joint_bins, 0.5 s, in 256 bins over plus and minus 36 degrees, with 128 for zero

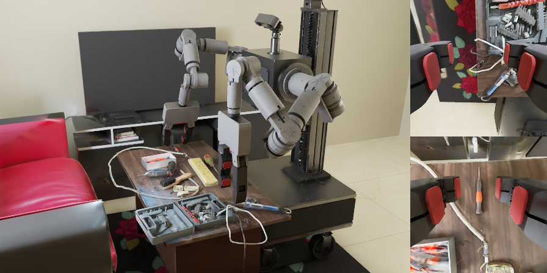R joints 8 89 137 89 97 -77 -7, 361 -401 55, -1 -50 -86, -100 2 -1, 81. L joints -147 -62 126 -113 -71 132 -65, 384 426 157, 1 0 -100, -3 -100 0, 106. Camera 936 1683 870, -32 -88 -34, -94 34 0

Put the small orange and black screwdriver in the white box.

120 127 120 130 119 137 133 126 128 128 128 128 128 128 128 255
